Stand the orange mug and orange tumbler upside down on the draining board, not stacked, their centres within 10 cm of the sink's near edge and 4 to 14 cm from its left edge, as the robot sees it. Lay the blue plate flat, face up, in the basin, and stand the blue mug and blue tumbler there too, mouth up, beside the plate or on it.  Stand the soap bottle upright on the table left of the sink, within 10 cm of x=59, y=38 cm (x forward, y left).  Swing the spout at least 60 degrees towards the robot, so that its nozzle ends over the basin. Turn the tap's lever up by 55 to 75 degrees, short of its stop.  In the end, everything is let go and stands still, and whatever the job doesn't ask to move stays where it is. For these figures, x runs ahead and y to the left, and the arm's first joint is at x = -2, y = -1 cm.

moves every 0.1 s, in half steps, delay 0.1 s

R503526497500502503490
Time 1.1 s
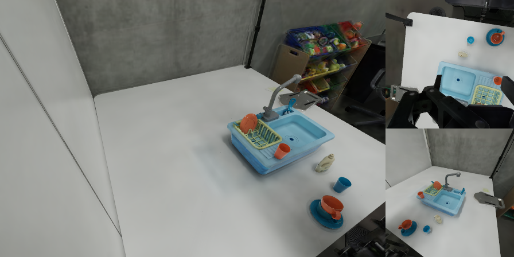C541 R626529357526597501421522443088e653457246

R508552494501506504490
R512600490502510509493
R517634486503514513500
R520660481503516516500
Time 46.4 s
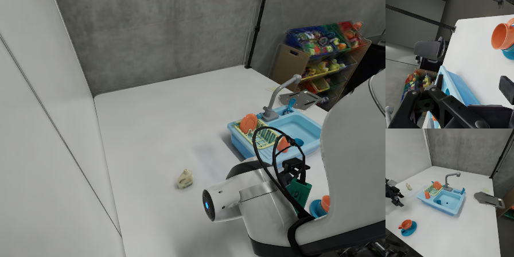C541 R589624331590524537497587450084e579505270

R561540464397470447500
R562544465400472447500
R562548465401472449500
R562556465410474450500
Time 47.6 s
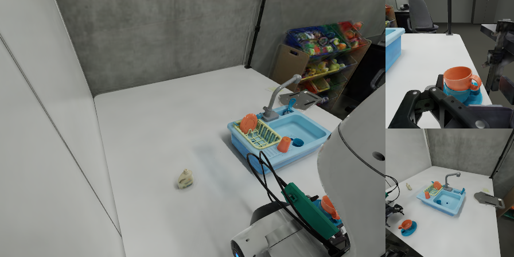C541 R605637317590518539540500408084e578511277

R509514511
R509514511
R506512508
R502510506
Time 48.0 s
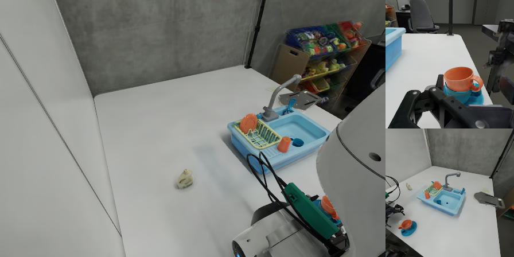C541 R607638317590517540541500409084e578512277

R498506504
R495504504
R495500504
hold
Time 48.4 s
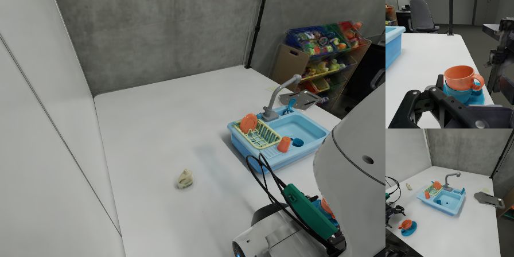C541 R607639318590517540541499409084e578513278

hold
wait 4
R512510506
R523522515500496500500
R533530522500492500500
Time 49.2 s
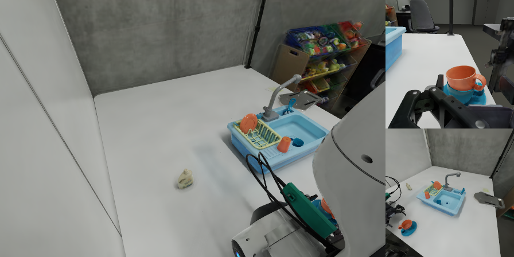C541 R607639319590517540541500409084e578514278

R541532526500490500500
R542526523500486500500
R541520518501486502500
R538512515501484502500
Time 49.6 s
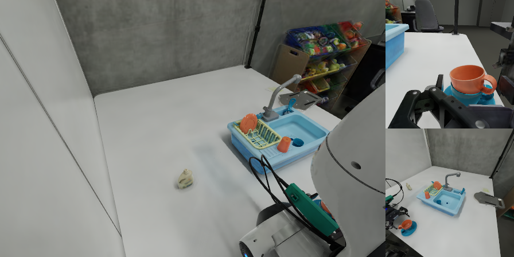C541 R612643323588516544545499411084e577516279

R537506514500482503500
R534504513500482503500
R533502512500482503500
R522498505500488503500
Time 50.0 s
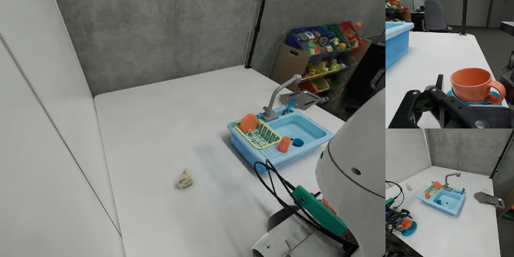C541 R617645326584515551552499415084e577516279

R514496501500492503500
R504496499
R502496499
R500496497498498504460
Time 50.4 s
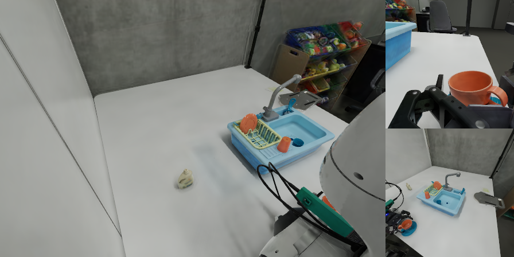C541 R619645326583515554555499417084e577516279

R502496499498498504460
R502494499500500503460
R502492499500500503460
R500494500500500503460
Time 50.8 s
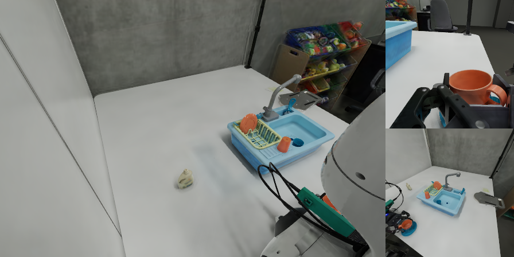C541 R619645326582516555556500417068e577516278

R499496498500500503460
R500498500500500500460
hold
hold
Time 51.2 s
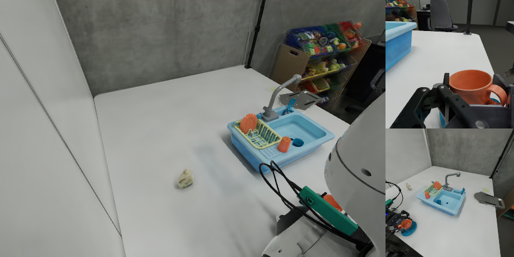C541 R619644326582517555556500417068e578514278

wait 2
R498486501
R498470504
R496450508
R494434512
R494432512
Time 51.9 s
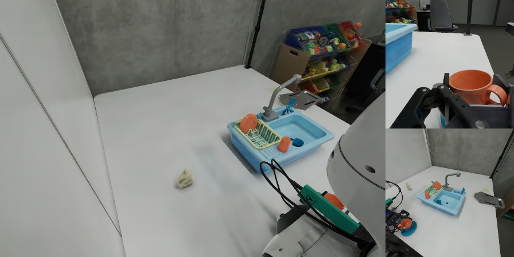C541 R619642327582517555556501417068e578512278

R493434511
R496450508
R498466504
R503476503
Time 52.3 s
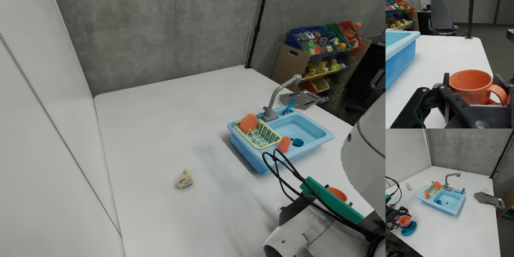C541 R617636328582518555555502417068e581506277

R503482503498500494490
R503486503499500493490
R500486503
R500488503
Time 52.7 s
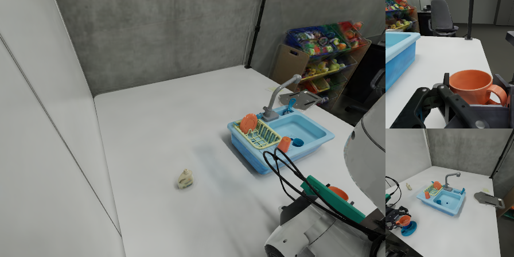C541 R618634328582518555556501417068e581505277

R497492503
R496496501
R497498500
hold
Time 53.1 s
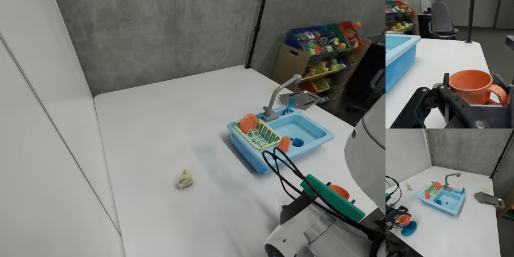C541 R618633329582516555556500417068e581505277

R497502497
R497504497
R499504498
hold
hold
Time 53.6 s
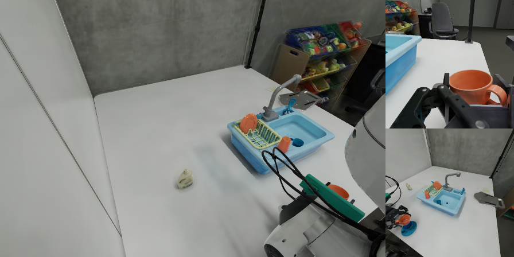C541 R618633329582516555556500417068e581504277

hold
hold
hold
hold
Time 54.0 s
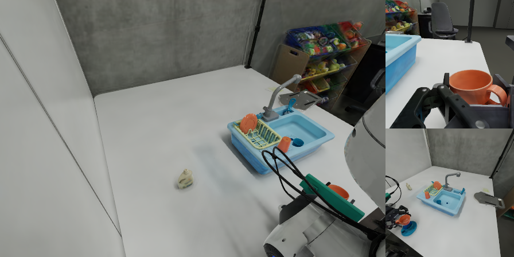C541 R618633328582516555556500417068e581504277

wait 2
R487484513516502510490
R476466527531504519490
R461446544555508535490
R453430556572510547490
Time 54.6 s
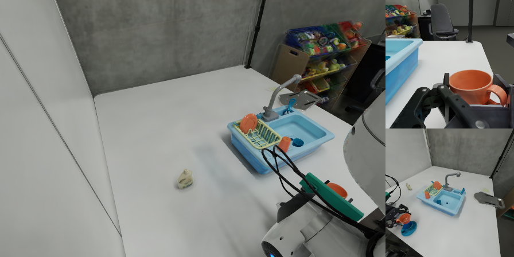C541 R615631331582516555554513417068e582503277

R451428558585514560490
R452432555590516566490
R457442545592516569490
R459452538592518572490
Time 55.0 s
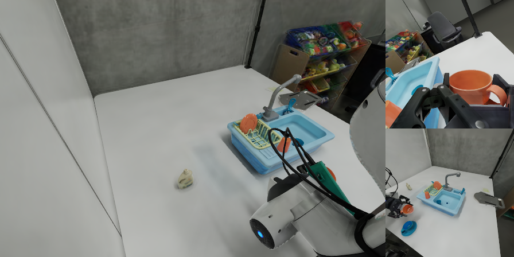C541 R608622340582516555536560429068e584499276

R461462534592518575490
R459470536590518576490
R457478535590516576490
R453484538590516576490
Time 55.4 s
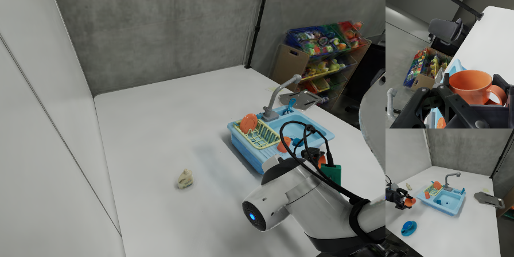C541 R603616346580517557509591459068e585496274

R449492542592514575490
R444496545593512574490
R439506552596510571490
R436514557598510567490
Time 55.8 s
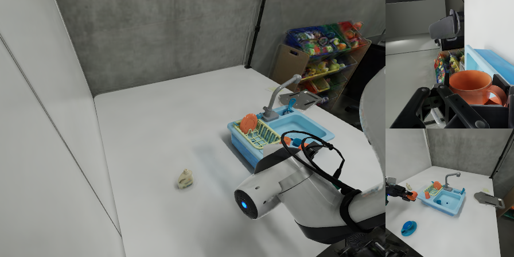C541 R597613352578518560474596505068e584496272

R431524561600508563490
R428532567602508562490
R429536565599510559490
R431536561597510555490
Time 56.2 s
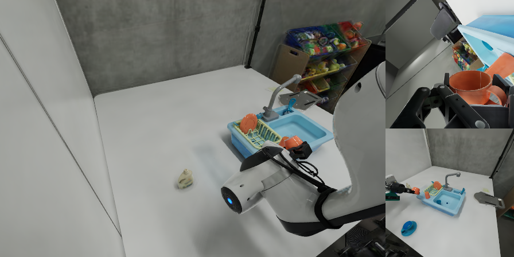C541 R588614361576513563447569549068e580504270

R444532551583510546490
R452528542572508537490
R464532532563506534490
R472534526558504533490
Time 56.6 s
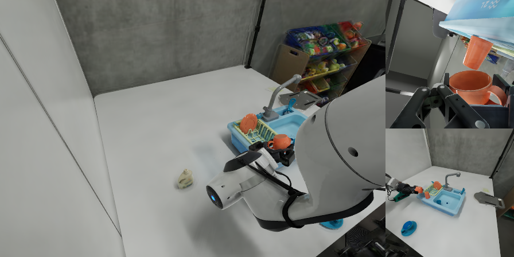C541 R581620368578506563438527574068e574518271

R482540520551502531490
R490546513547502529490
R494538508535500521490
R491530505523500512490
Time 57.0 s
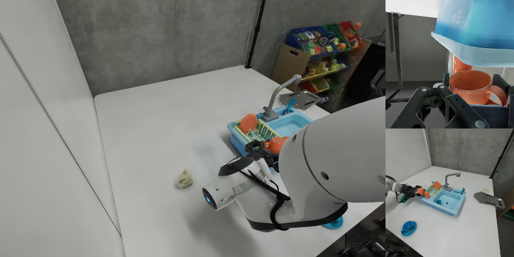C541 R581625371578504562438504578068e572526271

R488522504513498507490e486546467
R487516503509498505490e487540465
R484508503505496503490
R483508504503494503490
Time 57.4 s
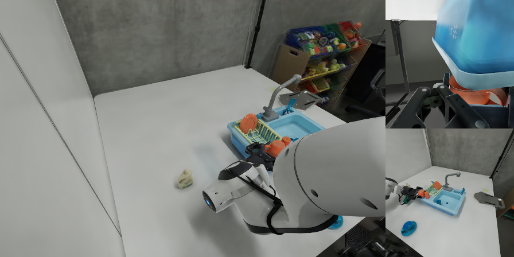C541 R582629371579502561439497579068e571532270

R484508505501496504490
R486506509
R486504509
R488504507
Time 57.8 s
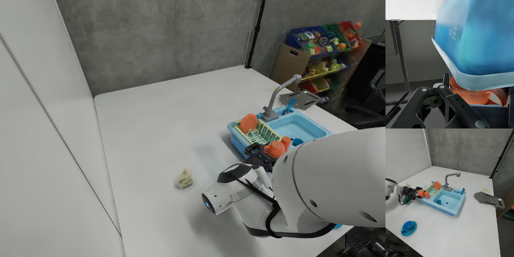C541 R581629370579501561439496579068e571533268

R489504506
R491504502
R496502501
hold
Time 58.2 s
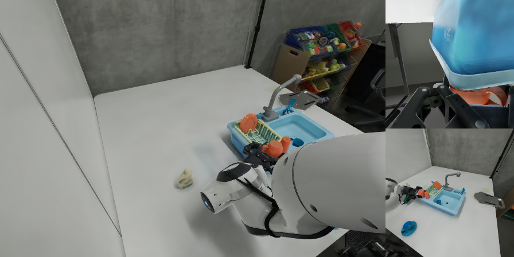C541 R580629371578503562438494578068e571534267

hold
hold
hold
hold
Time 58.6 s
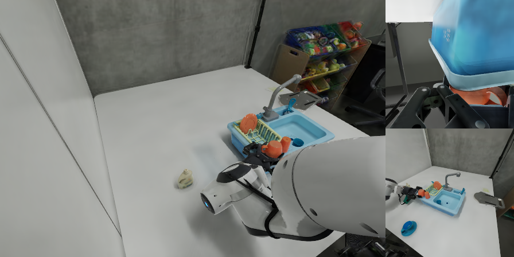C541 R580630371578502563437495578068e570534267

hold
hold
R502502499500500500517
R502502499500500500517
R502502499500500500517
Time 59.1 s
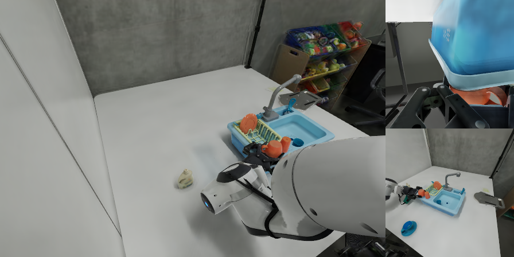C541 R580629371578502563437495578071e570534267

R502502499500500500510
hold
hold
hold
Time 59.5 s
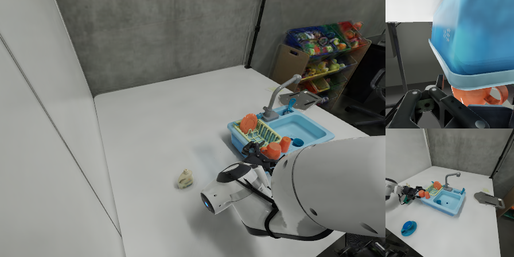C541 R580630371578502563437495578084e570534267

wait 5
R493478495498500504500
R488454489495500507500
R482426481487496513500
R479402471478492518500
R486398457459482523500e542298453
R498402447446474529500e571266455
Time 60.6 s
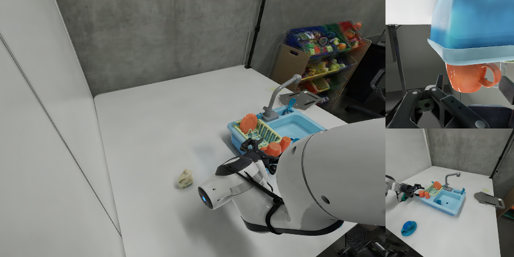C541 R576624371577510564437495577084e572525266

R517418435431466533500
R533434424423462535500
R543450416418458536500
R546456411417458537500
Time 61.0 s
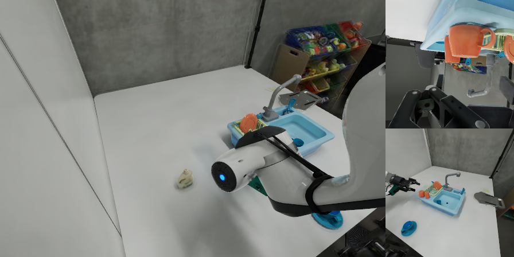C541 R573613365560544567423508564084e585494263

R549466408415456538500
R551472407415456538500
R563486400416456540500
R572500392419456540500
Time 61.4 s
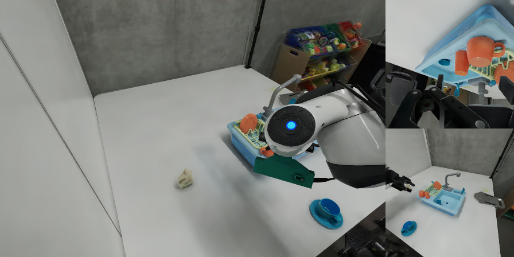C541 R578611357540574554412515545084e604474267

R586524384425460538500
R592542379433464534500
R596558383446470529500
R595568389455476524500
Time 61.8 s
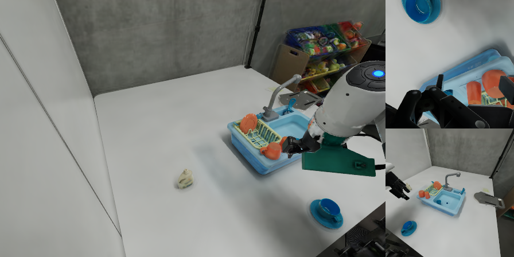C541 R590616344517595527403511522084e623465272

R594576397462480520500
R594578406465482518500
R587576424473484514500
R582576439477486513500
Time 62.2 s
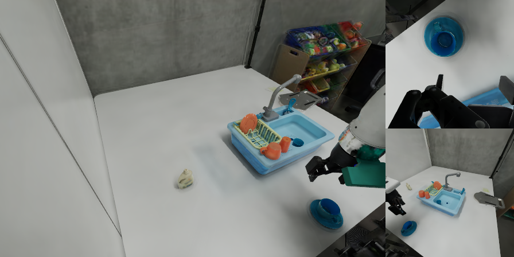C541 R606628329504600506401504510084e630466279

R561564461486490509500
R539554478491494505500
R518536488495496504500
R502522490
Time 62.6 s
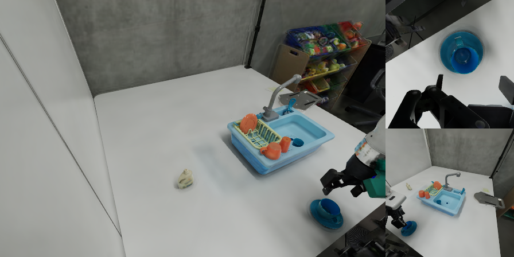C541 R615635325501600501400501506084e633469287

R495512494
R496506498
R497506497
R500506497
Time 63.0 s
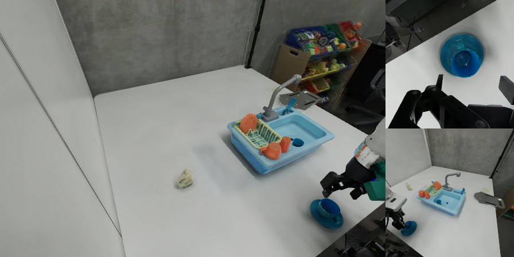C541 R614636324500600500400500505084e633470289

R500506497
R502504499
hold
hold
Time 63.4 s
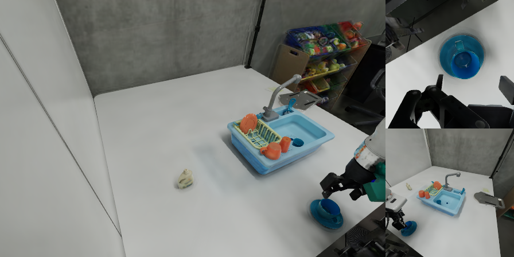C541 R614637324500600500400500505084e633470290

hold
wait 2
R500520497
R502540496
R503556495
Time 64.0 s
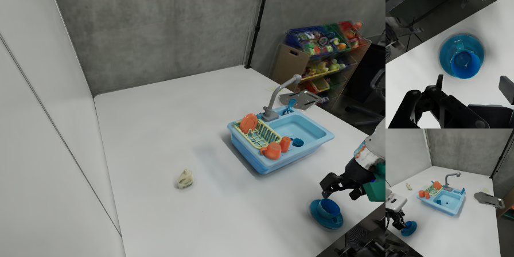C541 R614638324499600500400499505084e632471291

R503564495
R504566499
R504564502
R504558502
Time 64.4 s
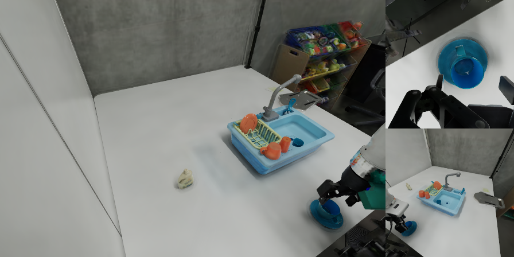C541 R614645323498600500400498506084e629477298

R504552502
R504536502
R504522505
R504510505
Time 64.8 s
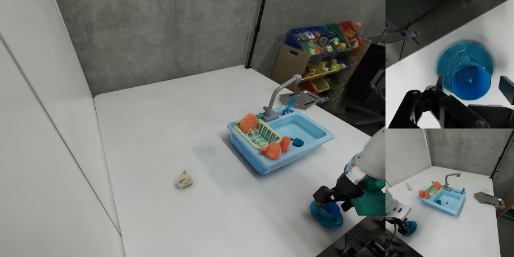C541 R614652322499600499400499505084e626483304

R504502505
R504500505502502496460
R504498502502502496460
R501498502502502496460
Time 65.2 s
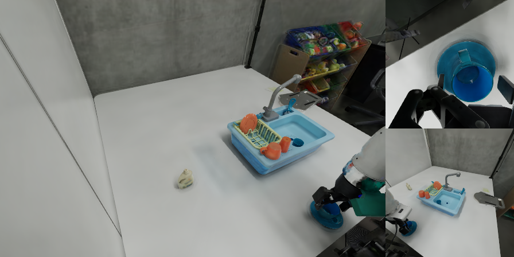C541 R614653323499600500400499505075e625485305

R500500500500502497460
R500500500500502500460
R502500499500502500460
R502500499500500500460
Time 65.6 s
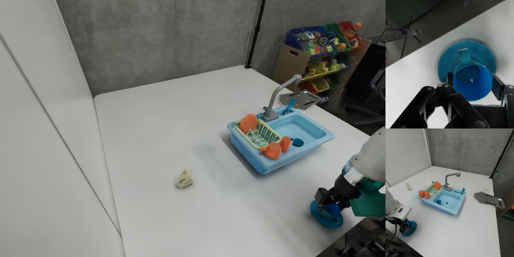C541 R614653323500600500400500506059e623484304

R502500499500500500460
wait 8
R505484519
R509468539
R518440579
R524414609497498500490
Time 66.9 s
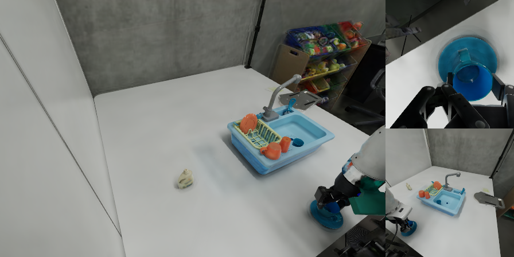C541 R615652326500600501400500506058e625483303

R530392632
R532378641497494500490
R535374642497492500490
R533376636497492500490
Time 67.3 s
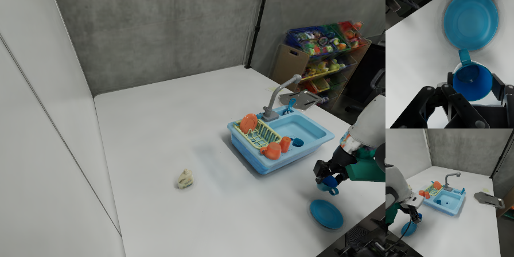C541 R619638347500600502400500507058e638475299

R529382631496492498490
R525386629496494498490
R520400633496494501490
R517410638494494502490
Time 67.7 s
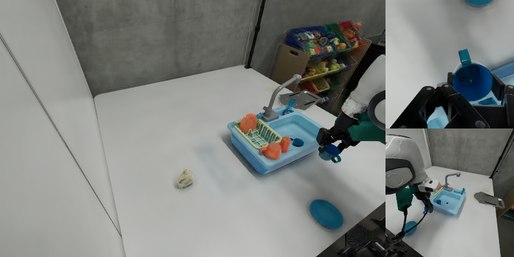C541 R624624365502600503400502505058e645471294

R511436630493494503490
R504460623493496503490
R496494612491496505490
R491520603492496506490
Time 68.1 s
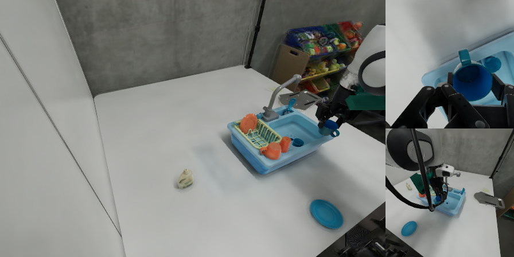C541 R628613386503600504400503503058e647473297

R487542595492496506490
R488554593492496506490
R487564585491498505490
R487570583493498503490e488586577
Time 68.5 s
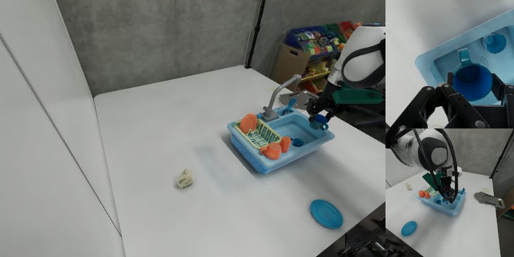C541 R627619397502600503400502503058e647480306

R488572580493496503490
R485574577494496502490
R481574575494496502490
R479572576494498502490
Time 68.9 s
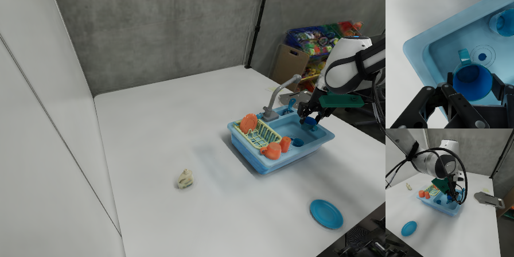C541 R626631408502600503400502503058e646493316

R483566571495498504490
R485558567495498504490
R488542549494498505490
R491528533493498503490
